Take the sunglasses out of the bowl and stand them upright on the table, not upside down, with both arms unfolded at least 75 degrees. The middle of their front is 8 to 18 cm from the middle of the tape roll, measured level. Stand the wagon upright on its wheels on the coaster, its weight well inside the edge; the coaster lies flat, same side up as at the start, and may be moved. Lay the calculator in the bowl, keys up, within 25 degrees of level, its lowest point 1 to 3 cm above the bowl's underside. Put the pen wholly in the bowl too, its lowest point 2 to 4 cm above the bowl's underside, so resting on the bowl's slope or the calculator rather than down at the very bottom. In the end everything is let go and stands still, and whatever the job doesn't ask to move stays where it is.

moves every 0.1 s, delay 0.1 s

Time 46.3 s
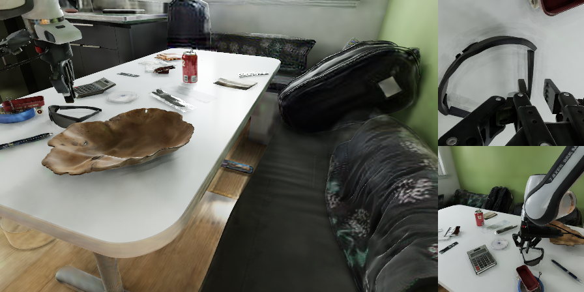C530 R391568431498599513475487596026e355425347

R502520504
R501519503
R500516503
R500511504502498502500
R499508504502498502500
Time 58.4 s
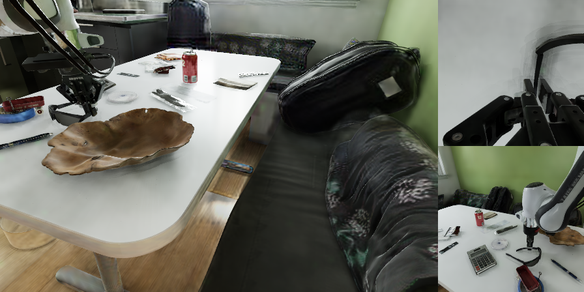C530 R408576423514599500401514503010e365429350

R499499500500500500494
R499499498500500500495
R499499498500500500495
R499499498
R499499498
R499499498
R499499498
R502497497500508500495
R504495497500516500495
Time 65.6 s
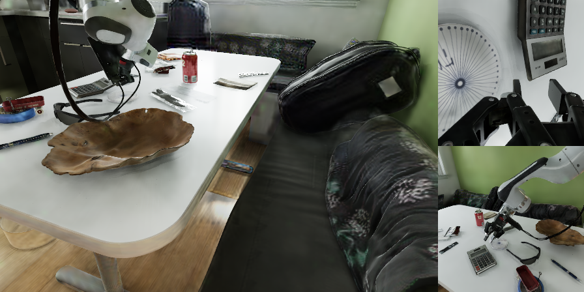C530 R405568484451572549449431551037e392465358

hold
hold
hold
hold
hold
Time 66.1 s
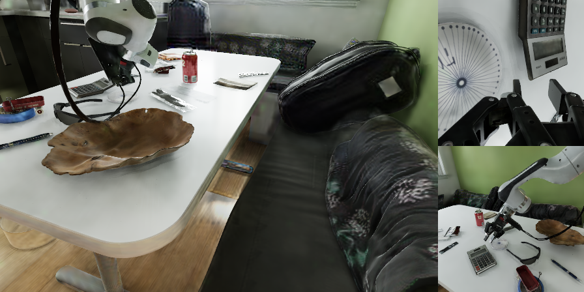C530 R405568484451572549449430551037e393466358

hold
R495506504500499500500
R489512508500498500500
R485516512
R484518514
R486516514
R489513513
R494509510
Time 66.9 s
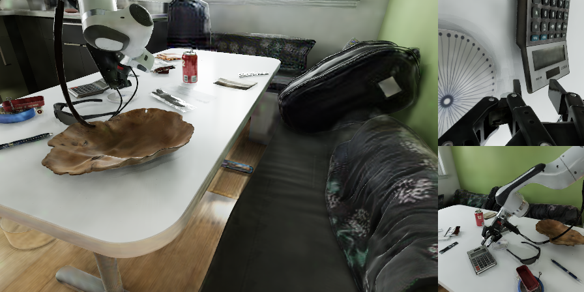C530 R400573487449571549449429549037e391471359

R497507508
R499505506
R499504504497501499500
R499504503497501499500
R499504502497501499500
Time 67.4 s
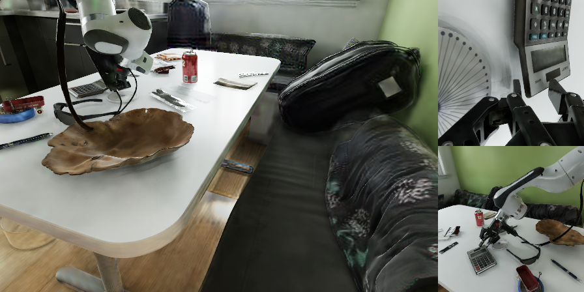C530 R398574490449570550448429548037e390474360

R499504501497501499500
R499504500497501498500
R500503499497500498500
R500503499497501498500
R501503499497500498463
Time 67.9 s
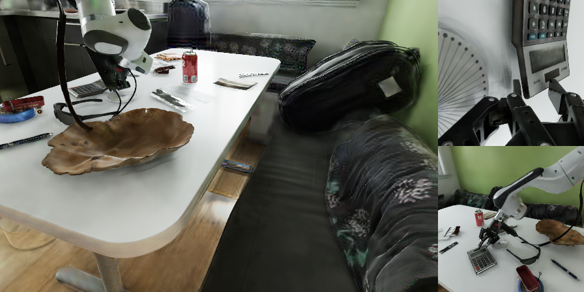C530 R398574490449570550449429548037e389475360

R501503499497500498463
R501502500498500499466
R501502499499500500475
R501504498499500500479
R501505497500499500479
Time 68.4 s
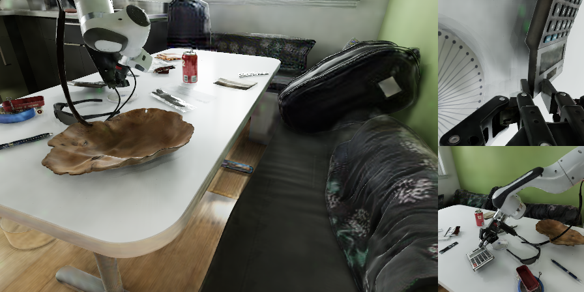C530 R398574491450572549448430550021e389475361

R501505497500499499479
R500505497
R500505497
R500505497
R500505497
R500493497
R500482497
R500468497
R500455497
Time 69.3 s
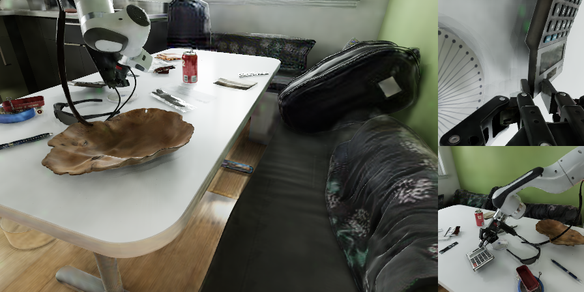C530 R398573491450572549448430550020e389474361

R502447491499498500480
R503444484499496500483
R508450472499494501487
R513456463499493501490
R517463455500492502491
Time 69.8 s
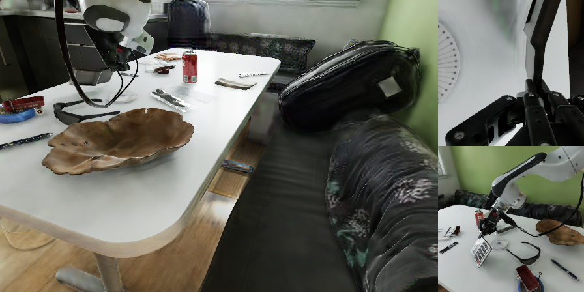C530 R401559491450573548445431548009e390466359

R518466452501491502491
R517468450502490502491
R515469450503489502491
R514470451503489501491
R513470452503489501491
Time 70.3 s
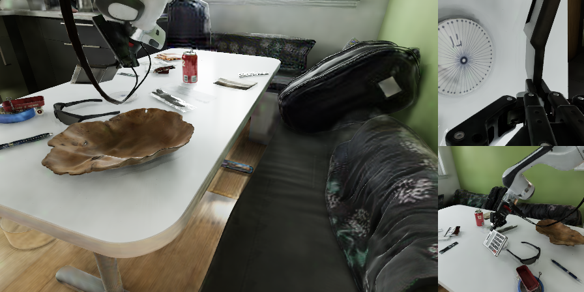C530 R412553476446572542442431543009e396456353

R512471453504490501491
R512472453504490501491
R513473453504490501491
R513474453504489501491
R513474454504489501491
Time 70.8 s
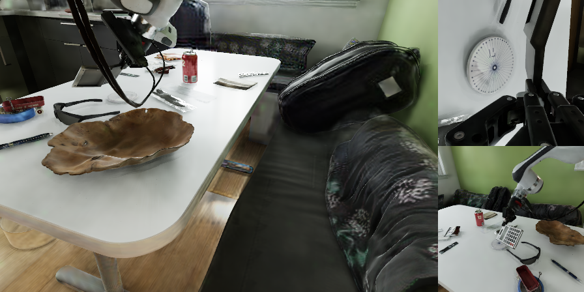C530 R420550462442572538438431536009e401449347

R513475455505489501491
R514476456505490501491
R514476457505490501491
R514477457505490501491
R513477458505490501491
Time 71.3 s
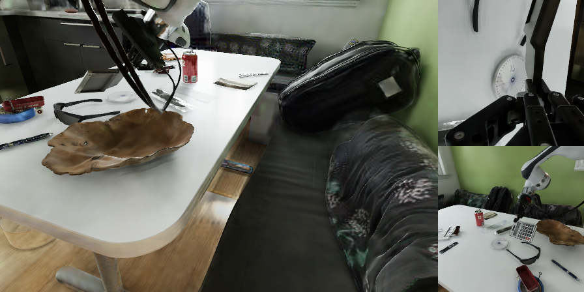C530 R430547445437571531434430528009e406445341

R513478458505490501491
R513479459506489502491
R514479459506489502491
R515480461506489501491
R516481463506490501491
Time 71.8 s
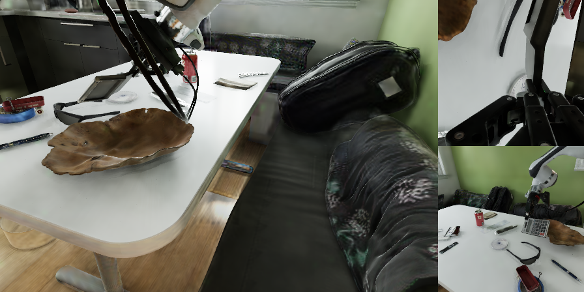C530 R439546428433571524432429520009e410444336

R517481465507490501491
R517481466507490501491
R518482466507490501491
R519485467507489501491
R519488468507489501491
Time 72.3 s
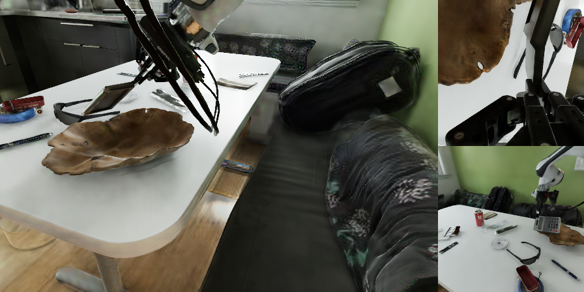C530 R448546412431570518431429512009e414444331

R512489481507492501491
R511492486507493502491
R509494488507493502491
R510494488507492502491
R507493493507494501491
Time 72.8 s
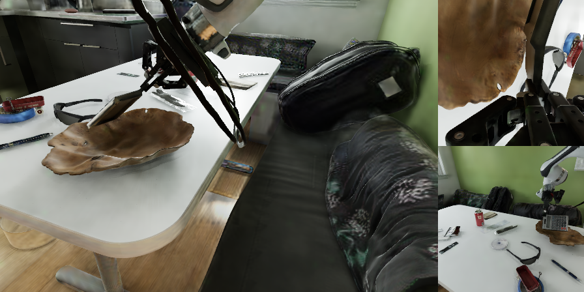C530 R454547401430570513430429506009e417446328

R506494497507495501491
R504495499507495501491
R503495500507495501491
R502495501507495502491
R502494501507495502491
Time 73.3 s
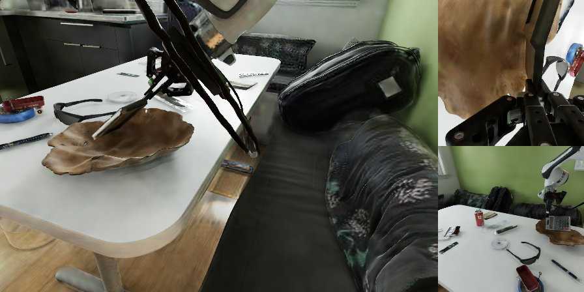C530 R457550396429570511430429502009e419449327

R502494502506496502491
R503494502506496501491
R502493503507496501491
R501491504507497501491
R499489506507497502491
